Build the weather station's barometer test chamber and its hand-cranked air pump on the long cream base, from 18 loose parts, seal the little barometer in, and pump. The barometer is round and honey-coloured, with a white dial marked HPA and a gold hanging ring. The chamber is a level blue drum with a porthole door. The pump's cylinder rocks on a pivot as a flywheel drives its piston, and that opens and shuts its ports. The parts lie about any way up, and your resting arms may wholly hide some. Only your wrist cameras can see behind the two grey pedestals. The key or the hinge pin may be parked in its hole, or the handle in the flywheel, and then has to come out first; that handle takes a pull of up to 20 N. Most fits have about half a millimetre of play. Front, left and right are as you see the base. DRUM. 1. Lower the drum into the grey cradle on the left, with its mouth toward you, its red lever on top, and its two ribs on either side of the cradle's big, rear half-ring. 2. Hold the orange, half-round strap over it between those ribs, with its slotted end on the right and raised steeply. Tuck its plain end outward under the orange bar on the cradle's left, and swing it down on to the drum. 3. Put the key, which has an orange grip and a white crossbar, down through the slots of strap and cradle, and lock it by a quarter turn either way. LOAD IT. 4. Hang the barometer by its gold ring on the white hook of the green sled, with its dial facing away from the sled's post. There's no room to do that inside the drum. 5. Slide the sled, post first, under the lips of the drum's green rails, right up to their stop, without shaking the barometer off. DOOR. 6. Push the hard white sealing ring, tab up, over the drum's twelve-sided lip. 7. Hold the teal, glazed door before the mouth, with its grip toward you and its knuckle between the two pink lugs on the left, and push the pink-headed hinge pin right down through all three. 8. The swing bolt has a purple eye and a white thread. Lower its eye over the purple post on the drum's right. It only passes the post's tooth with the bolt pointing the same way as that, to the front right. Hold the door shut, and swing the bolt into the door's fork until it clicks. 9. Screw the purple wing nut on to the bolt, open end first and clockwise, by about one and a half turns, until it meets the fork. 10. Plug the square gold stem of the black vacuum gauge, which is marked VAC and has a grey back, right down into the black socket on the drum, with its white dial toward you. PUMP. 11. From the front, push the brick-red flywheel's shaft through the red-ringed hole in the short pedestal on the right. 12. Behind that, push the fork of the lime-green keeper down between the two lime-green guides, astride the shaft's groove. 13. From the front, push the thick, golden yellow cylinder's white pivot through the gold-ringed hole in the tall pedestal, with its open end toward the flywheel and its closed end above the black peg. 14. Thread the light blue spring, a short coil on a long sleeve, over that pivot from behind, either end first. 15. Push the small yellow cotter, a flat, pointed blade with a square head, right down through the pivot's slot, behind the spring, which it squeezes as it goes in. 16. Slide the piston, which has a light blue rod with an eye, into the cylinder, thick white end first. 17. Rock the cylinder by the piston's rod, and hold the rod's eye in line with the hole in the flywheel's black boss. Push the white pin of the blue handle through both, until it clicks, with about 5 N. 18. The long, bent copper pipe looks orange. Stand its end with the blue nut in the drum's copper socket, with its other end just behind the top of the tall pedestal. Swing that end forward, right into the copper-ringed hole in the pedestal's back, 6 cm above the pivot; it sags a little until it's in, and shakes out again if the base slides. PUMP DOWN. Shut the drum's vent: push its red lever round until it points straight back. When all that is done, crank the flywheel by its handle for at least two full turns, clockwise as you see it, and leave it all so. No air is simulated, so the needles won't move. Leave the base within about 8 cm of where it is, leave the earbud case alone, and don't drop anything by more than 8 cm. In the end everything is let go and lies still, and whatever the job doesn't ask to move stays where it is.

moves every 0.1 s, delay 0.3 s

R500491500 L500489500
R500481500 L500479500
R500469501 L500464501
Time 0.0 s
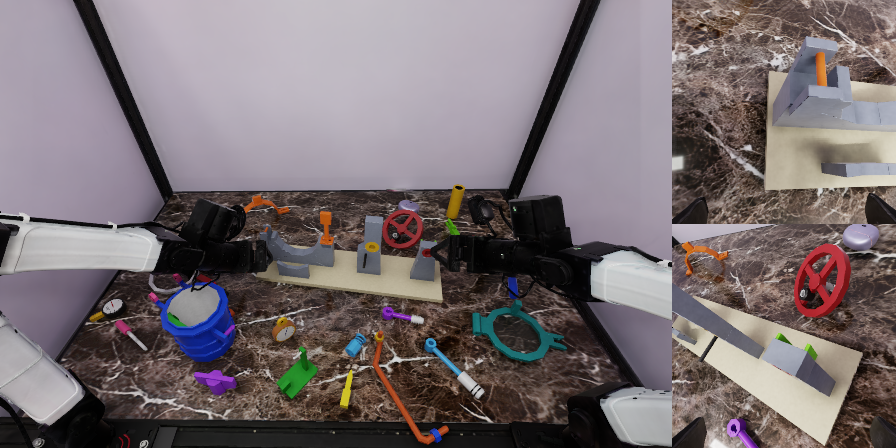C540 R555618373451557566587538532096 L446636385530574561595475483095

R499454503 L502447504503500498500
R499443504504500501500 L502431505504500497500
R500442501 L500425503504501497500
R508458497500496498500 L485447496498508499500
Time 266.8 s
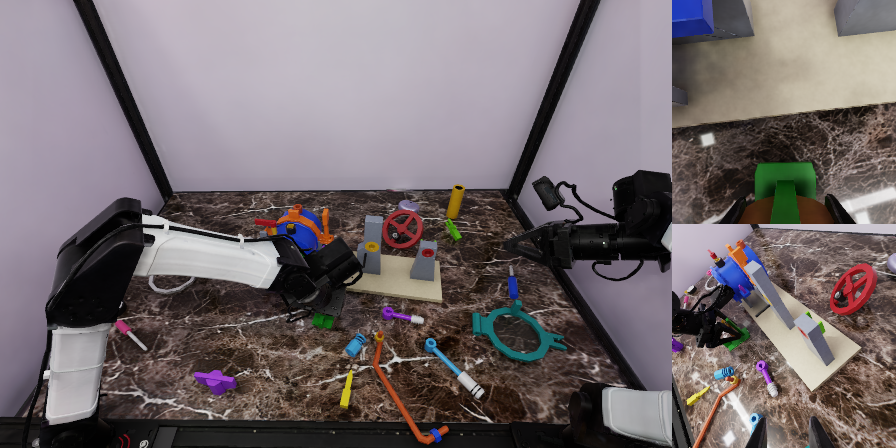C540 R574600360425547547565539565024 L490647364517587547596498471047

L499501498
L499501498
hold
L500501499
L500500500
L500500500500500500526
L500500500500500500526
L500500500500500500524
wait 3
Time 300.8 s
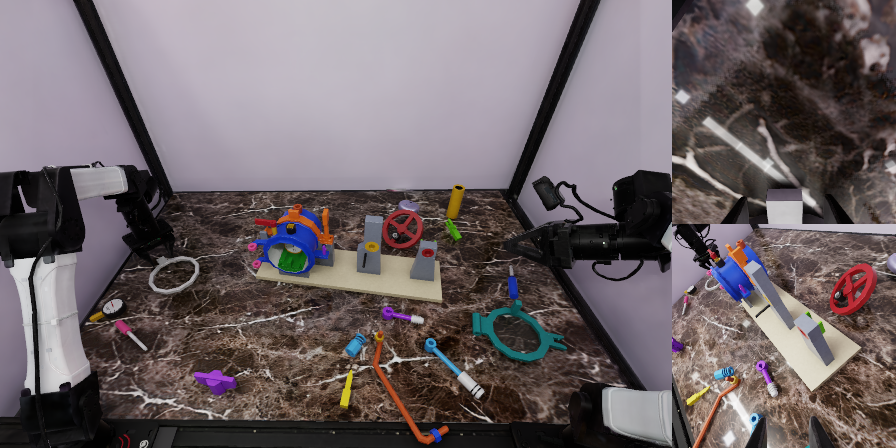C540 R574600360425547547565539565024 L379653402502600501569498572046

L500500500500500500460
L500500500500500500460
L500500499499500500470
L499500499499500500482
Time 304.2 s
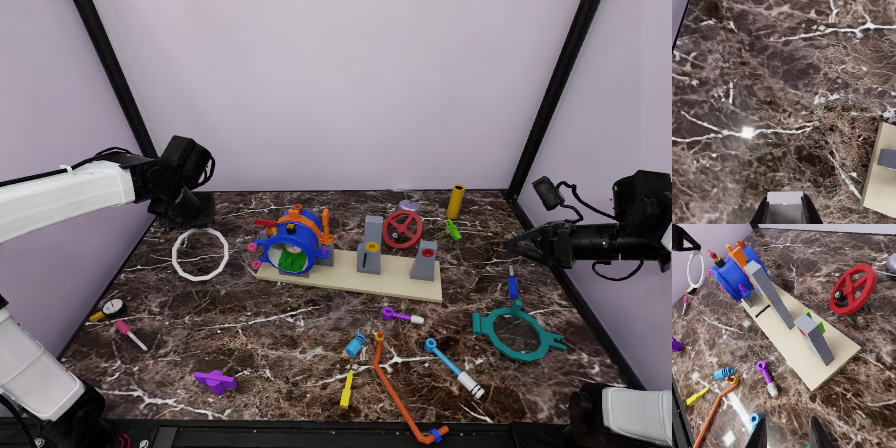C540 R574600360425547547565539565024 L423609393490577564599505509019

L539433486534511501490
L538431482534510499490
L537431477535509497490
L537431473535508495490
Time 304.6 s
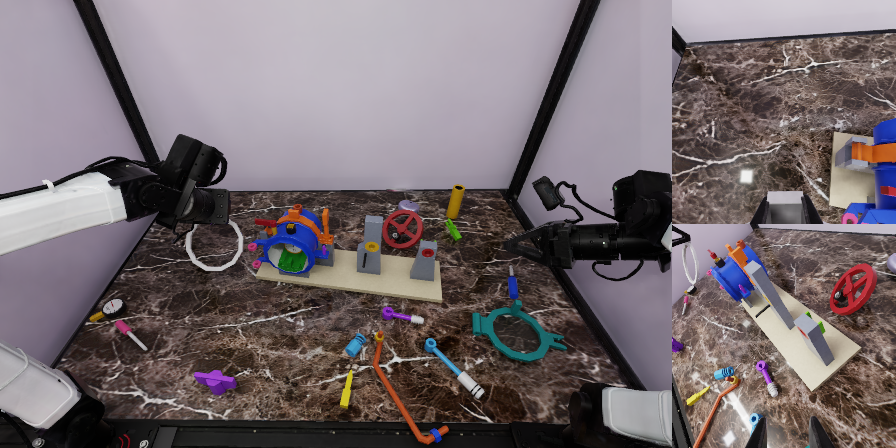C540 R574600360425547547565539565024 L435599390498563578600508496019

L534439471533506492490
L531445471530505490490
L523452475526502489490
L523465478524501487490
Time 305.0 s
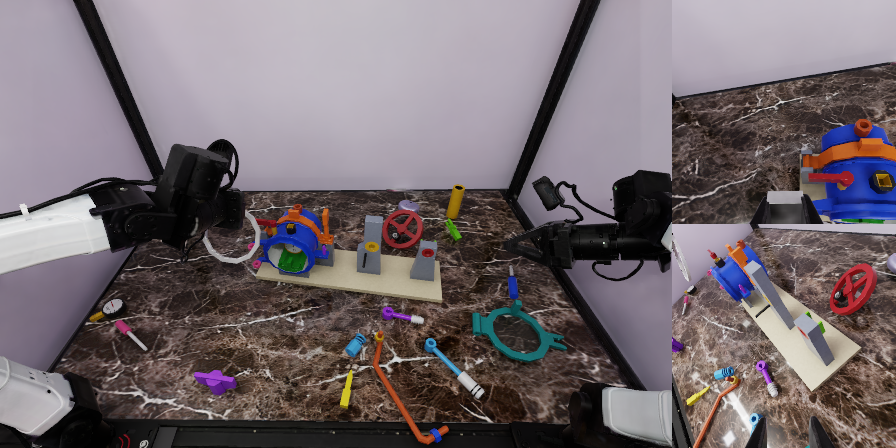C540 R574600360425547547565539565024 L448588381511542590598510484019

L524477479523501486490
L517481483519500487490
L515491489515499488490
L514499496512498488490
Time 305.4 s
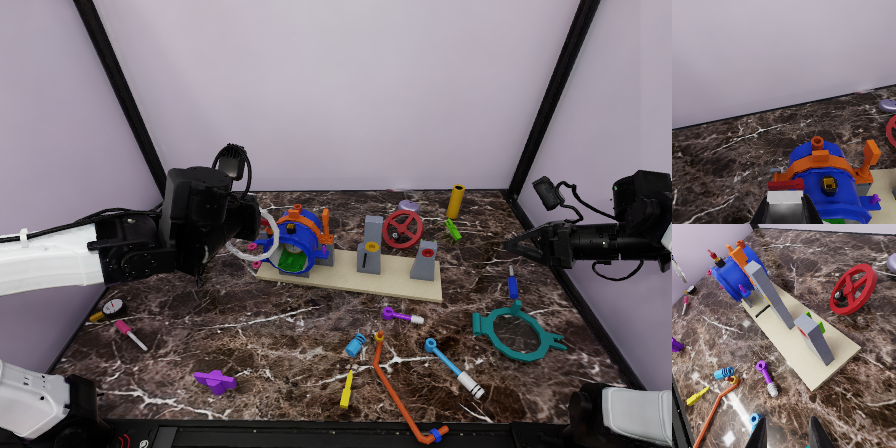C540 R574600360425547547565539565024 L459585374519524595597509478019

L515510496511498489490
L514520496509499491490
L511521497508499491490
L507518498508499489490
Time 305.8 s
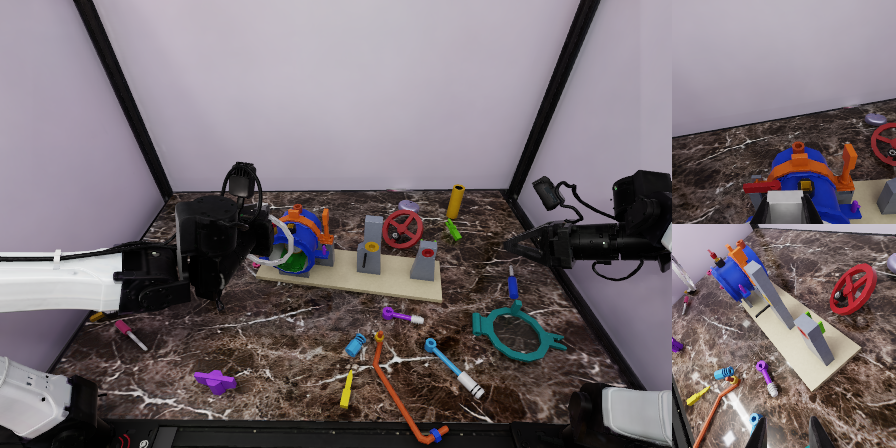C540 R574600360425547547565539565024 L463591373520518596597507479019

L503515498508499489490
L501511497508499490490
L499505497507499490490
L499498498507499490490
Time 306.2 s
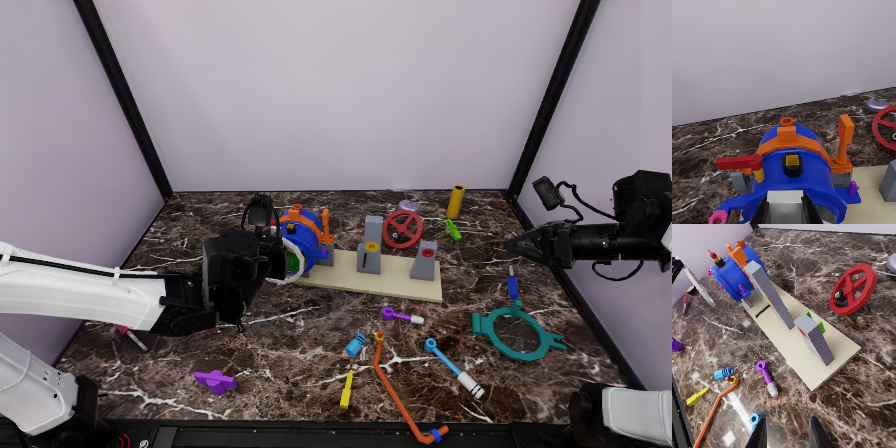C540 R574600360425547547565539565024 L467605373520517596597508479019

L498492497507499490490
L498490501507499491490
L499488503506499492490
L499488505505499493490
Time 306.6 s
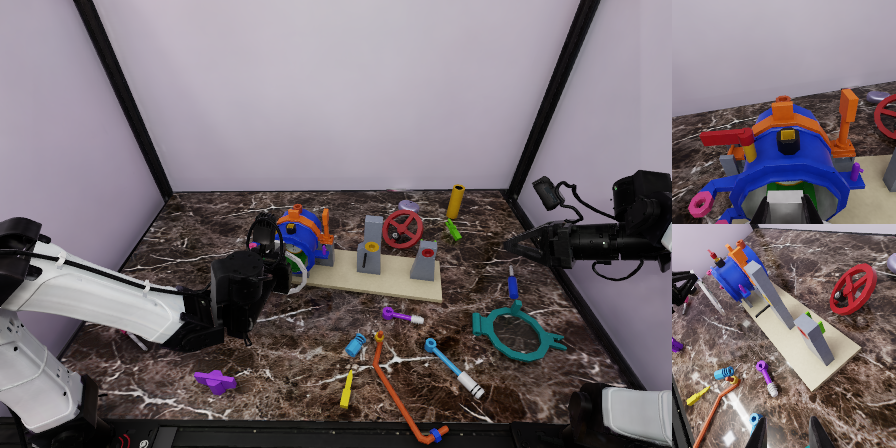C540 R574600360425547547565539565024 L467612373520515597597506479019

L499488506505500494490
L499487507505500494490
L501487508505500494490
L502486506505501494490
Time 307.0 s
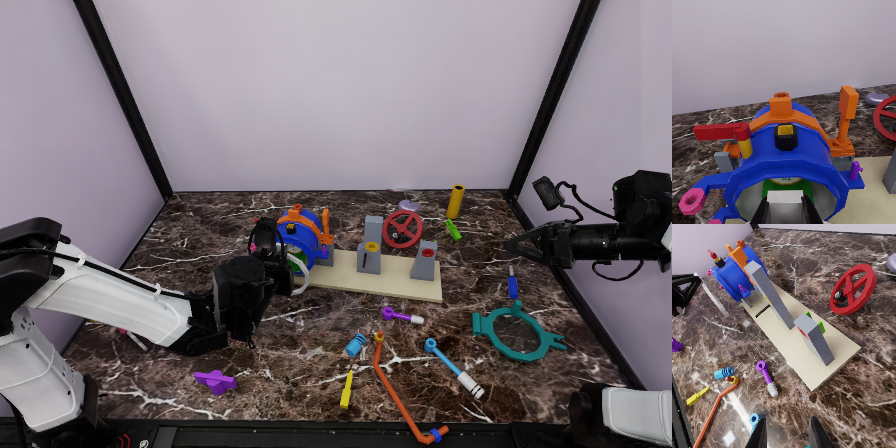C540 R574600360425547547565539565024 L467614374520514597598505480019

L503483504505501494490
L504480502506501493490
L504478501506501493490
L504478501506501493490
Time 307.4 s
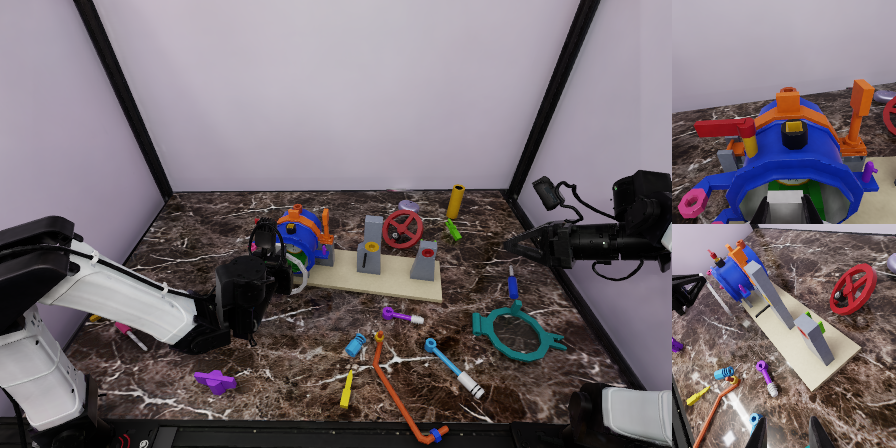C540 R574600360425547547565539565024 L466617376518515597598506481019

L503478500506501493490
L503479500505501494490
L502482500504501494490
L502486500503501496490
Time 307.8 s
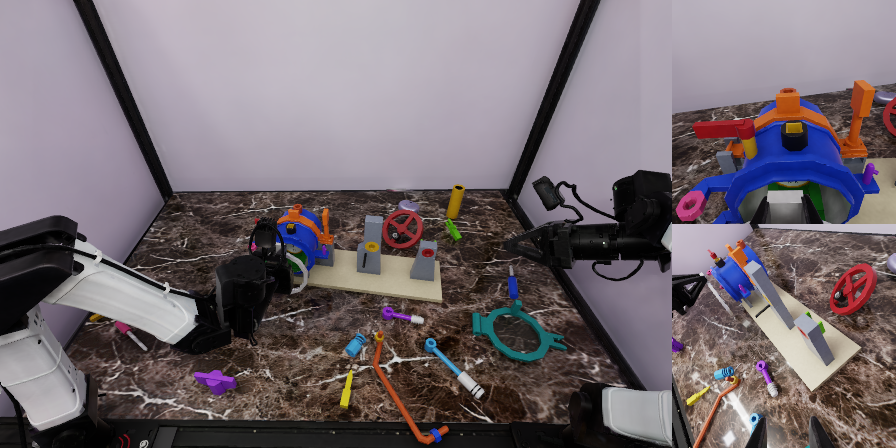C540 R574600360425547547565539565024 L466616377519513597598505481019

L501488500502501496490
L501491500501500497490
L500493500
L500497500
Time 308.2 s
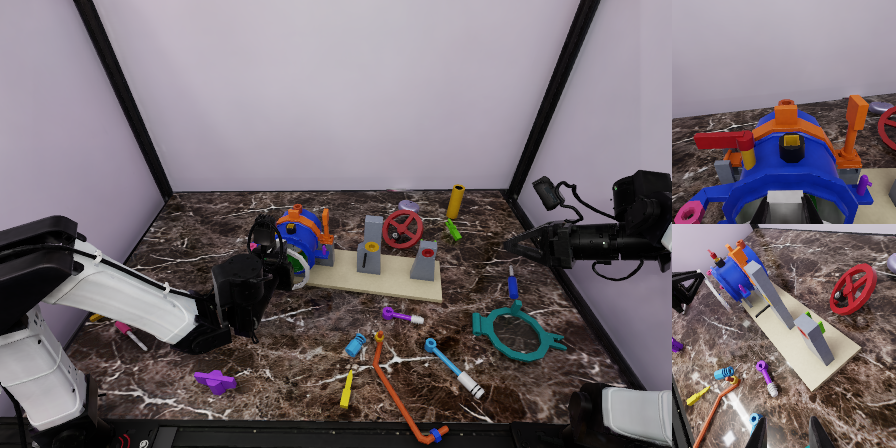C540 R574600360425547547565539565024 L467613377520510597598502480019

hold
L500503500
L500503500
L500503500
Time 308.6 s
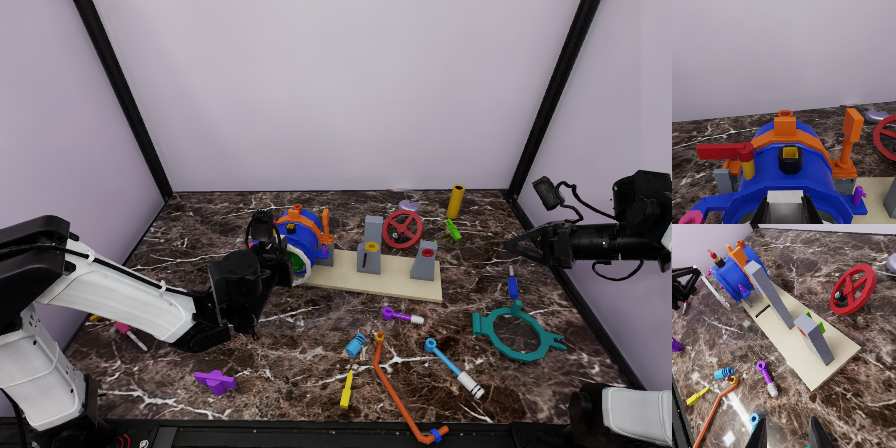C540 R574600360425547547565539565024 L467610377520509598598500480019

L500503500
L500504499
L500503499
L500503499
L500502499
hold
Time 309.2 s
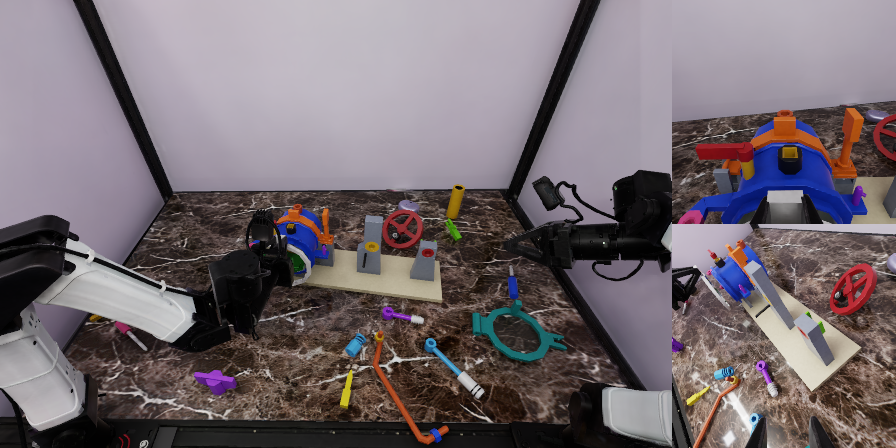C540 R574600360425547547565539565024 L467611377520509598598501480019

hold
L501501502
L502501505501500501490
L502501507
L503502509501499502490
L502504511501498503490
L502506512500498503490
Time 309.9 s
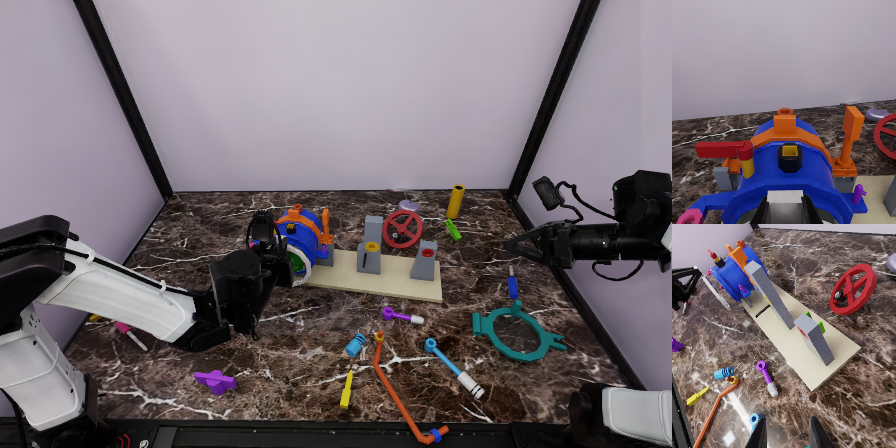C540 R574600360425547547565539565024 L467611377520509598598500480019

L500507509500498504490
L499506507500499503490
L499506505500499504490
L499507505500499504490
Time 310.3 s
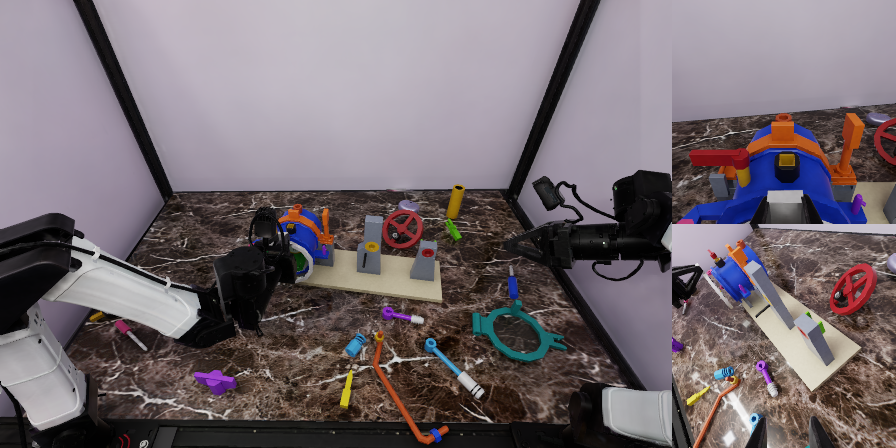C540 R574600360425547547565539565024 L468610379519509598598499481019

L499507505500499504490
L499507505500499504490
L499506504500500503490
L500502502
hold
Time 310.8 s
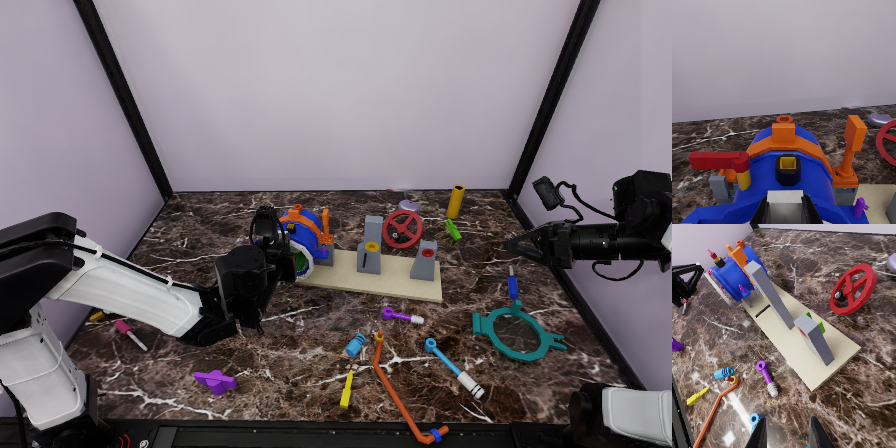C540 R574600360425547547565539565024 L468611380518509598598501482019

L501498500
L501498500
hold
hold
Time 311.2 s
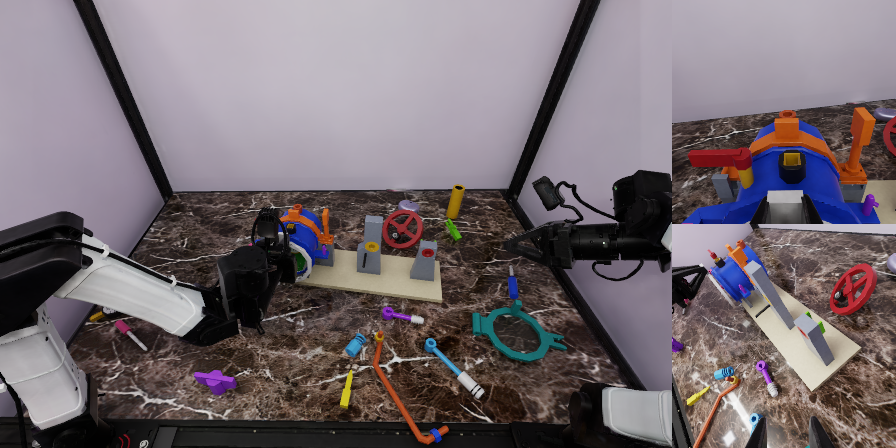C540 R574600360425547547565539565024 L468612380518509598598503482019

hold
hold
hold
L501501501
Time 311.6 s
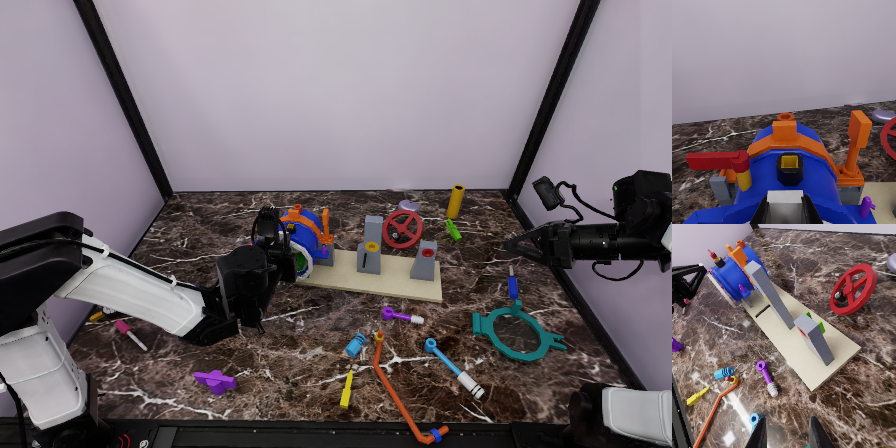C540 R574600360425547547565539565024 L468612381519509598598503481019

L502501502500501500490
L502501503
L502500504
L502499504
L501498505
L501497504502500498490
L501497504504500497490
L503497501505500497490
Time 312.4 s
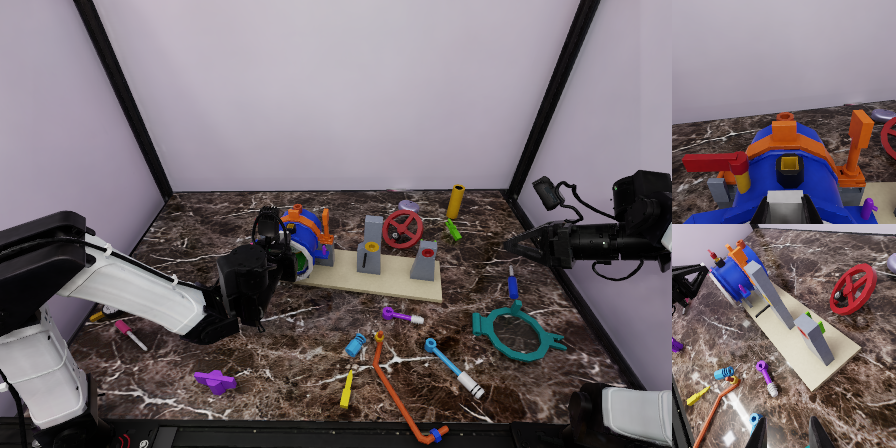C540 R574600360425547547565539565024 L468612382519509598598503481019

L504497499505501498490
L503497497504501499490
L502498497504501498490
L502499496504501498490
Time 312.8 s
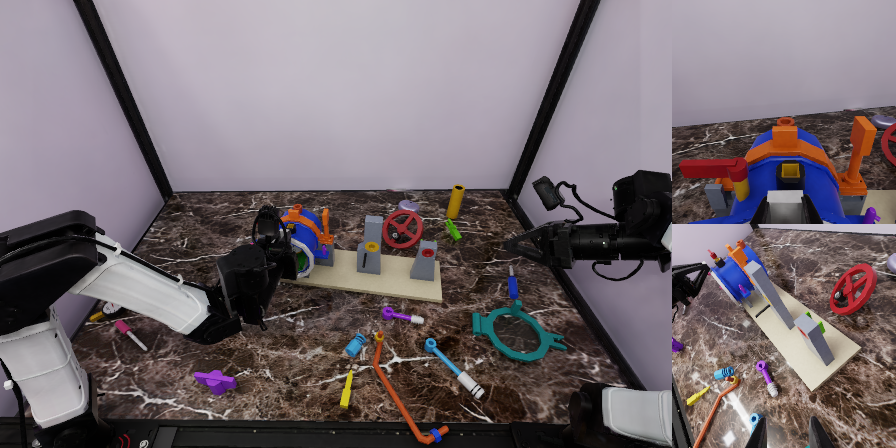C540 R574600360425547547565539565024 L468611383519506598598501481019

L502499496505501497490
L502501496504501499490
L501504497503501500490
L500503499
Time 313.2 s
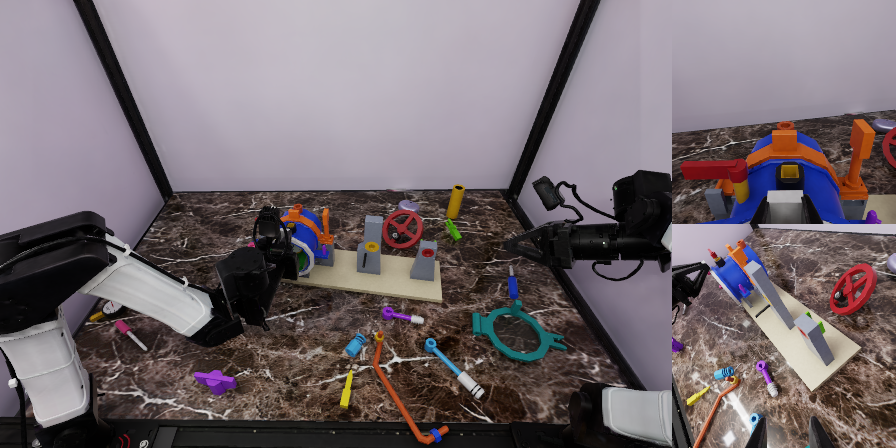C540 R574600360425547547565539565024 L469611383519503598598503481019

L499503501
L499503501
L499503501
L499503501
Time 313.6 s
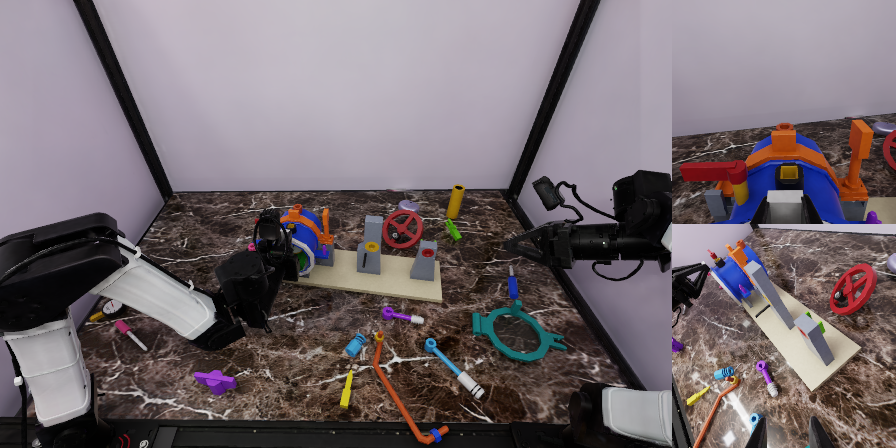C540 R574600360425547547565539565024 L469611382518500598598503482019

L499503501
L499503501
L499503501
L499503501
L499503501
L499503501
L499503501
L499503501
L499503501
L499503501
L500502500
L500501500500500500490
L500501500500500500526
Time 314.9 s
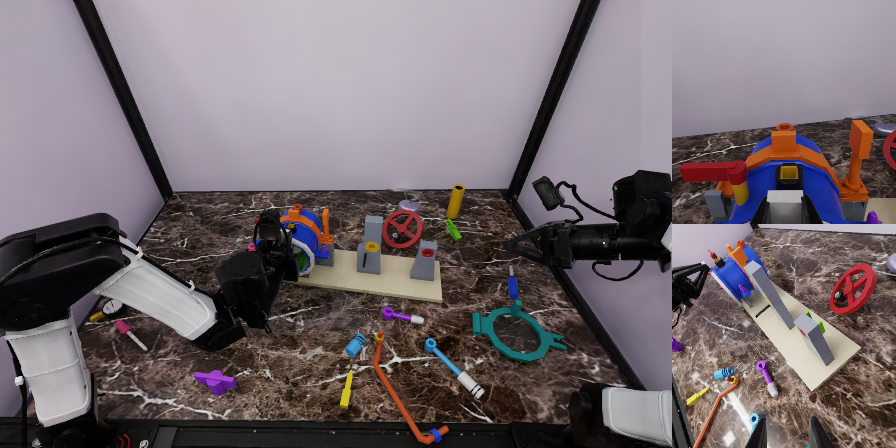C540 R574600360425547547565539565024 L469611382518500598598503482019

L500501500500500500526
L500501500500500500524
L500502499
L501503499
L501503499
L501503499
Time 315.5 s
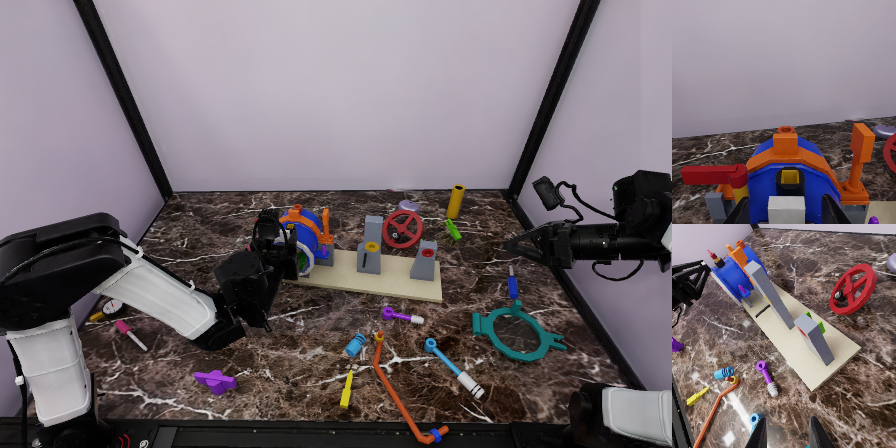C540 R574600360425547547565539565024 L468611383518499598598502482044

L499501492
L497500485500499500500
L497500485
L495500482
L495498481
L494497481
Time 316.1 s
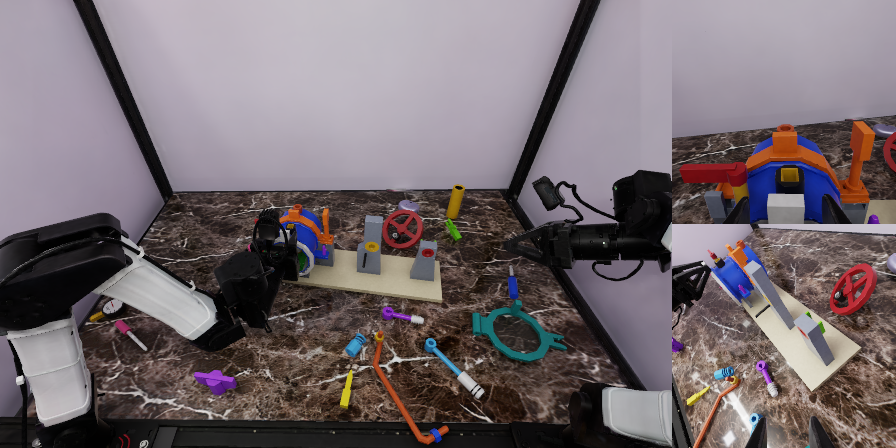C540 R574600360425547547565539565024 L469612382519500598598503481044

L493496485500499499500
L493493487
L492492487
L493492485
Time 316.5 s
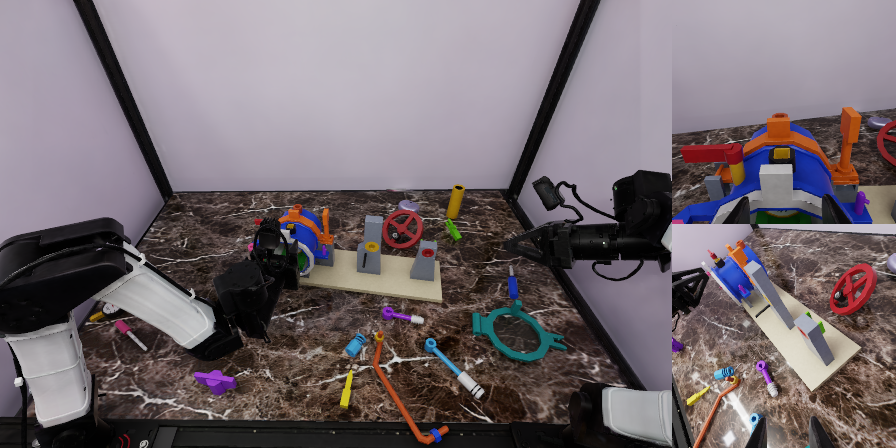C540 R574600360425547547565539565024 L469614378520501598598504480044

L494494483500499499500
L493494485
L493493489
L493493492
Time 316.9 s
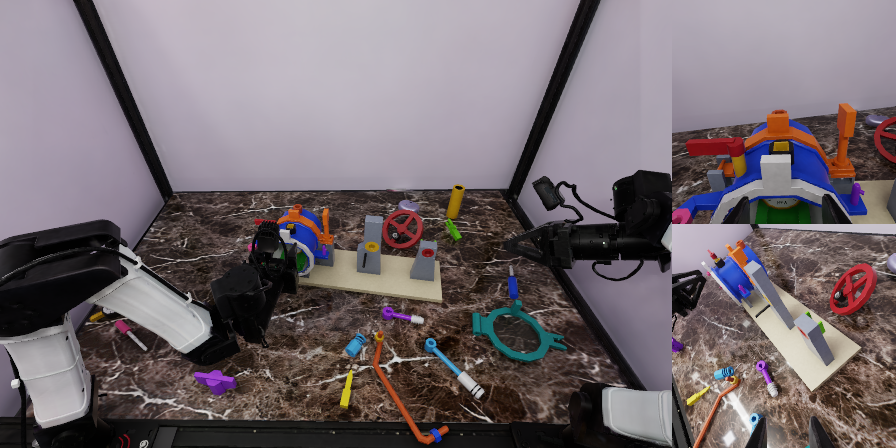C540 R574600360425547547565539565024 L469614375520501598598504480044

L493494494
L493494494
L494494494
L495495494
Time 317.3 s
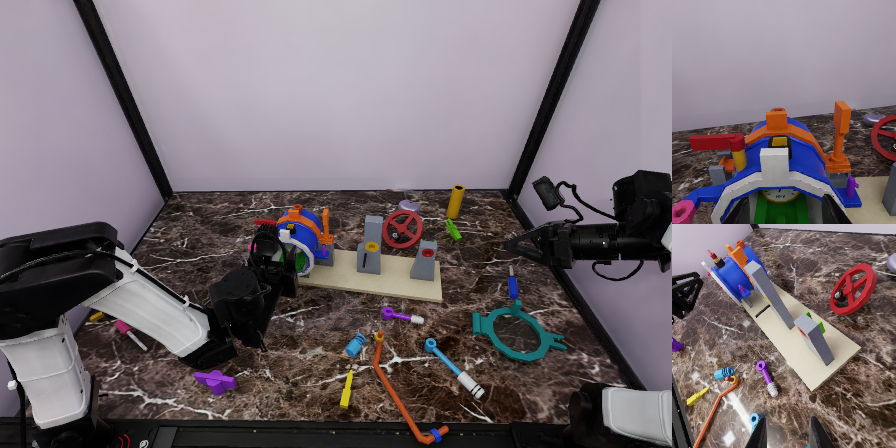C540 R574600360425547547565539565024 L469613374520501598598504480044

L497497496
L498502499
L499503500
L500502500
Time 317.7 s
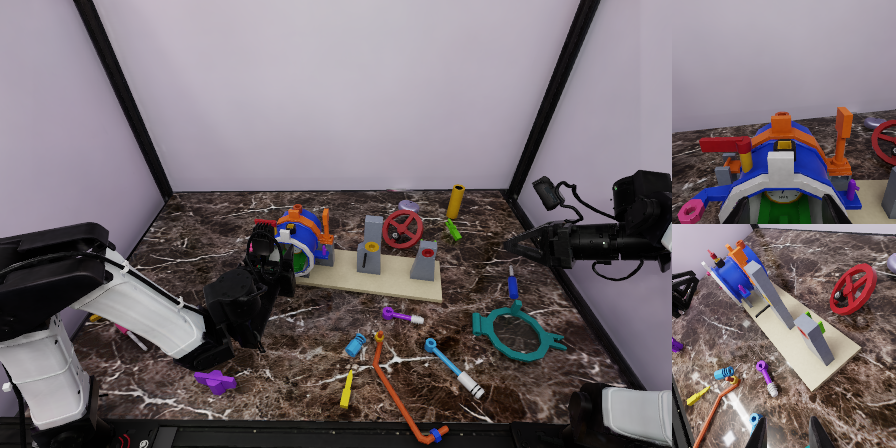C540 R574600360425547547565539565024 L468611373519500598598502481044

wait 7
R506508503501498493500 L494491508499502505500
R513516507503496487500 L486480515498504510500
R514516507502496487500 L486478515498504510500
R519519508504494483500 L481475516497505513500
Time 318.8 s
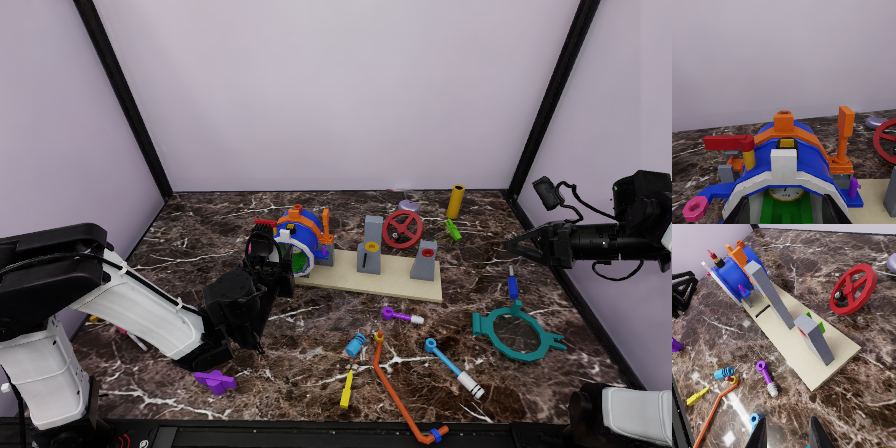C540 R574601360425547547565538565024 L467612372519501598598504481044

R522520506505492480500 L482483514494508517500
R525526506505488477515 L477491514490511523500
R527531504504486475515 L472492513489512523500
R527537501503484475511 L472502509486514524500
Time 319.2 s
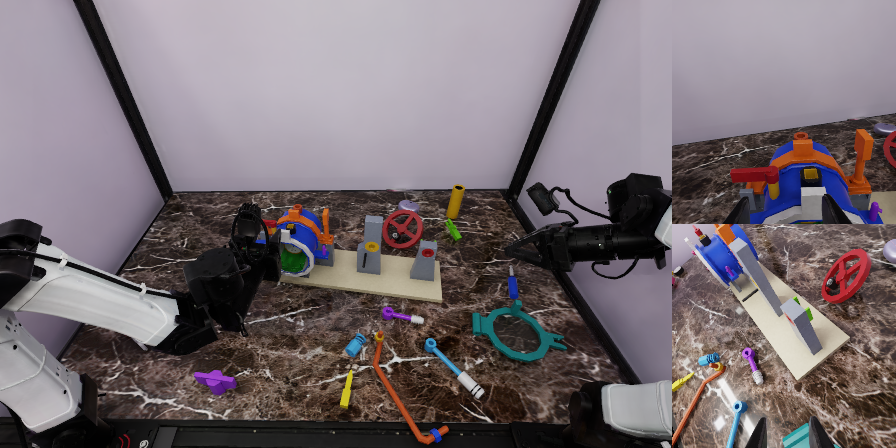C540 R578607362429555544566530569024 L461602376521503598597510479044

R527540498503483475500 L475513507483516524500
R527542496503481477500 L478522504480518523500
R526544494502480479500 L479522502480518519500
R521534494501484484500 L489516499484516513500
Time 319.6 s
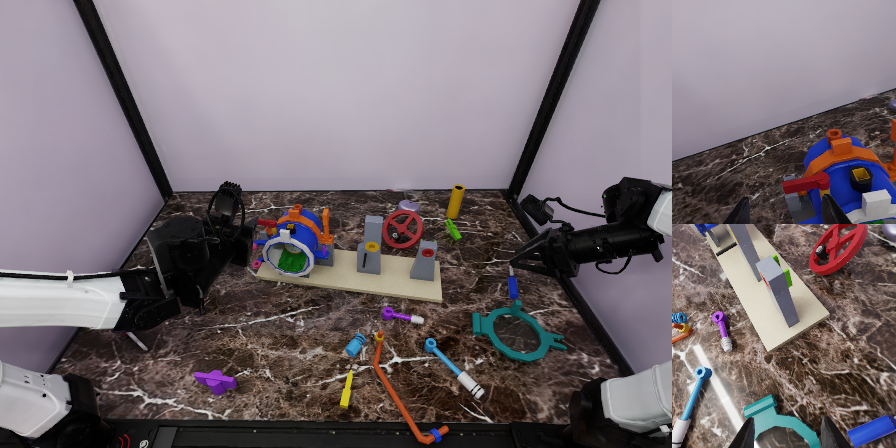C540 R585617363436568536561517577039 L448598380525517595592526471044

R519535491500483485500 L489515495484516510500
R518537488500482485500 L488514492484517508500
R516533489500485487500 L489507494487514505500
R516536486498484488500 L486505490486514502500
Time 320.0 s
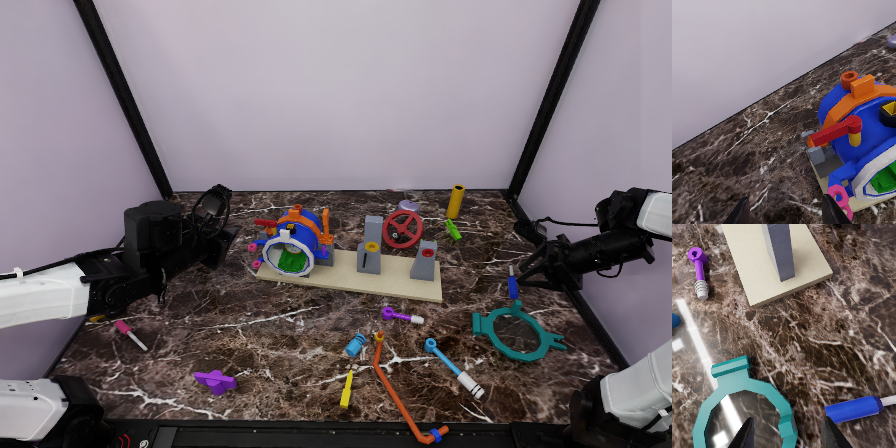C540 R591628363442577527550507586039 L440606380531539587583533455044

R516537484498483489500 L487506486484516500500
R512529486498486491500 L482506481481517497500
R508521488498490494500 L482504476480517494500
R504510491499494496500 L488499470480518489500
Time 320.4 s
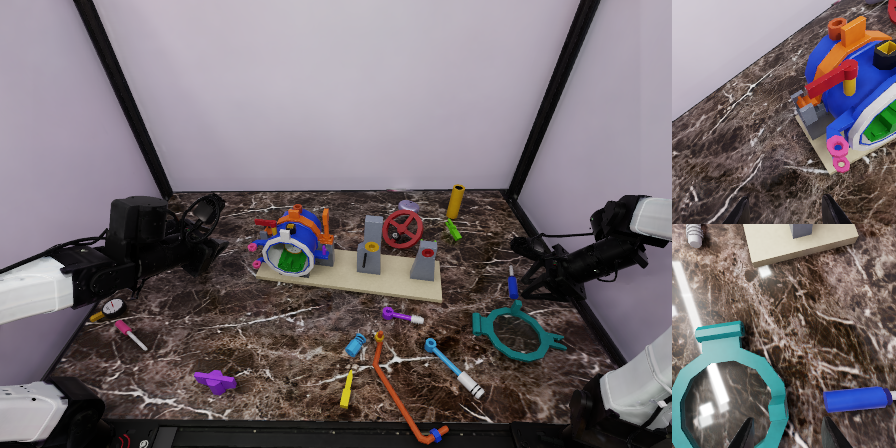C540 R595638360448583518536503593039 L431613377537556574576527441044

R503505493499497497500 L492496466480518485500
R502505493498498498500 L496489465482517481500
R502505492497499498500 L499483466484516477500
R501504493 L502475471487515474500
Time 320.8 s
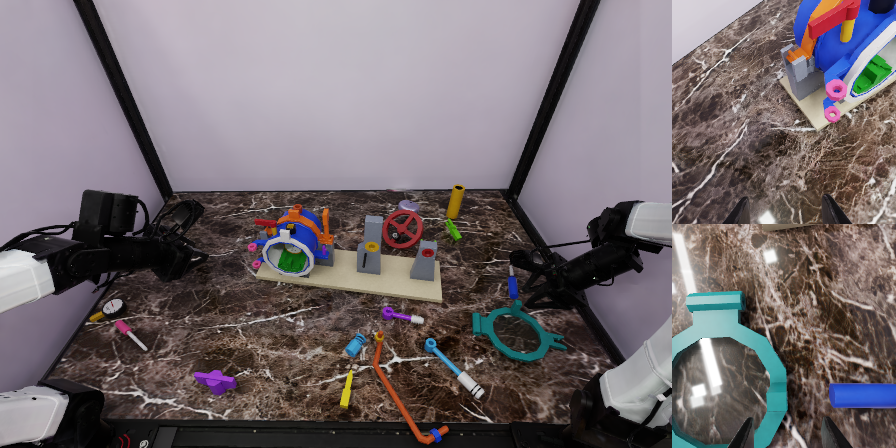C540 R596640360449585516531501595039 L423616371546566560572511432044

R500503494 L502469476490513472500
R500501496 L502465486493511471500
R499500497 L502467493495509473500
R499499498 L503470497497507475500
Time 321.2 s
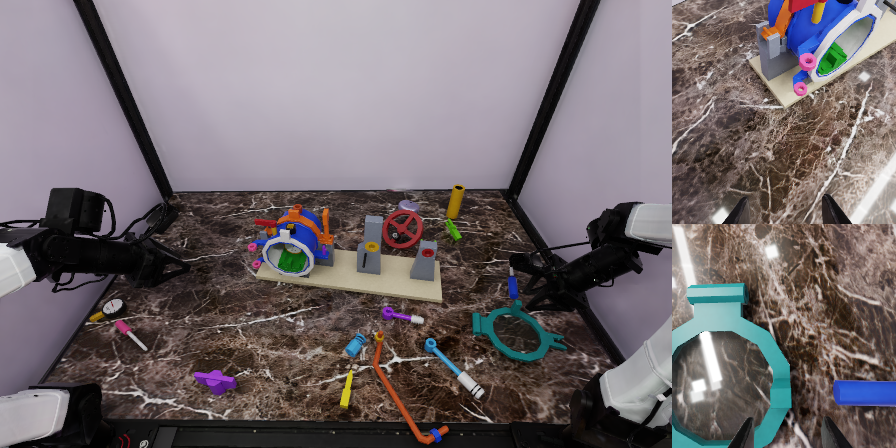C540 R597642358451586514530501595039 L419613363562564546568487428044

R499499498 L505475498500506481500
L504476500501505484500
L502476503502504486500
L498477505502503487500
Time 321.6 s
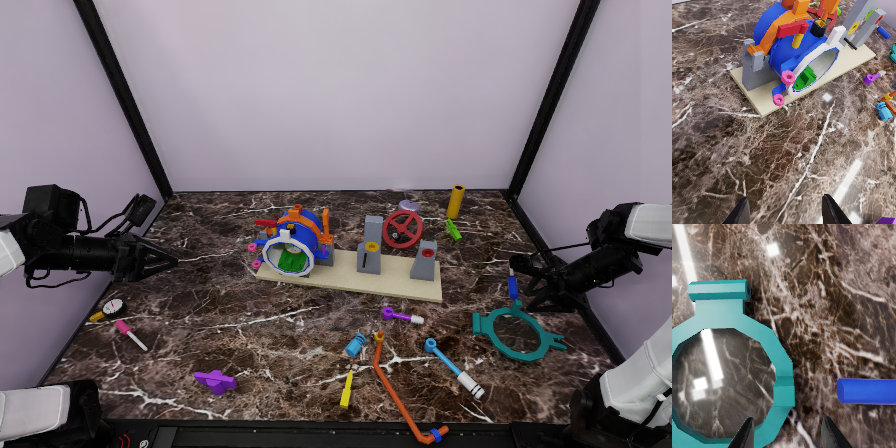C540 R597642358451586514530502595039 L417608361574554540562469428044

L497477506502502487500
L497477506503502487500
L497477506503502487500
L499480505503502489500
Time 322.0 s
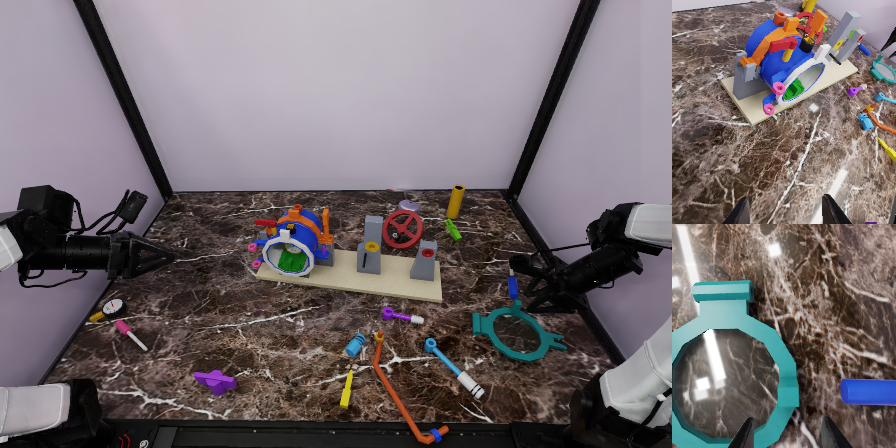C540 R597642358451586513530503595039 L417605361579547540558463428044

L500482504503503491500
L501484503503503493500
L501485504502502494500
L500485504502502494500
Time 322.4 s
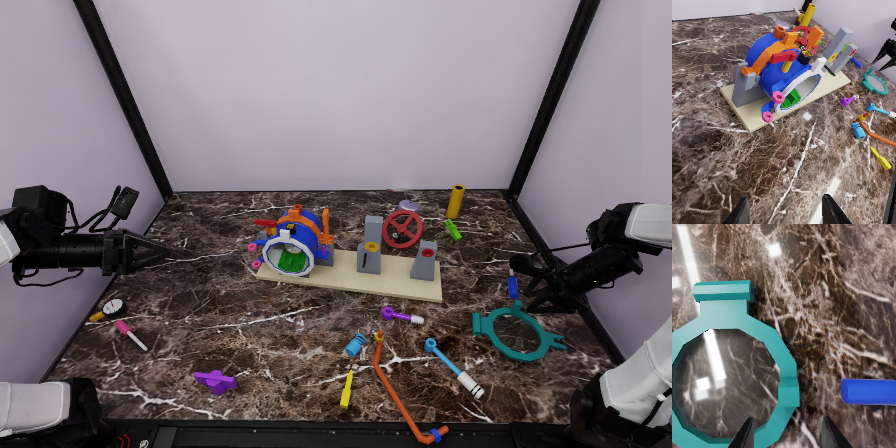C540 R597642357451586513530503595039 L416604362581543540557461428044

L500485504502502494500
L500487504502501495500
L501492501502501496500
L501496499
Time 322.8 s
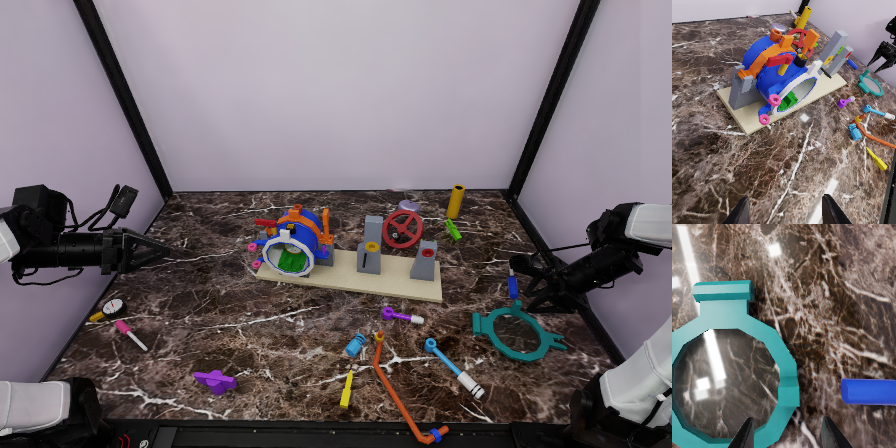C540 R597642357451586513530503595039 L416601363583540539555460427044

L501498500
hold
hold
hold
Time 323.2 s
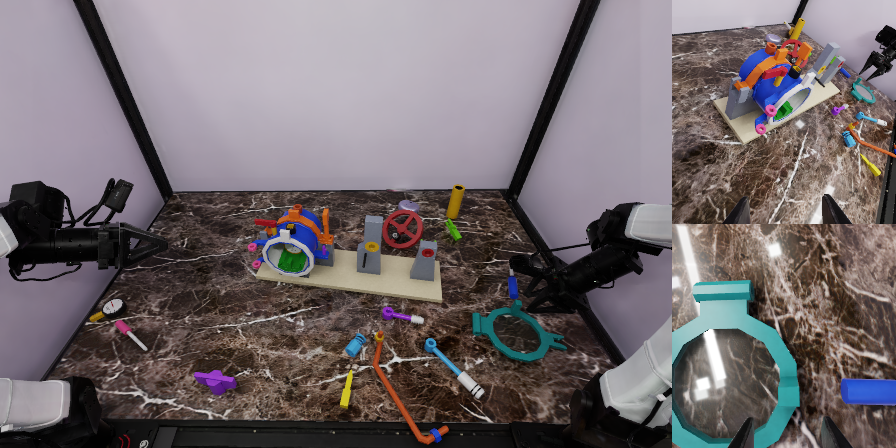C540 R597642357451586513530503595039 L416600363584537539553459426044

hold
R499501503502499500500
R498503505
R497505505
R497506505503500500500
R496508505
R495509504
R495507505
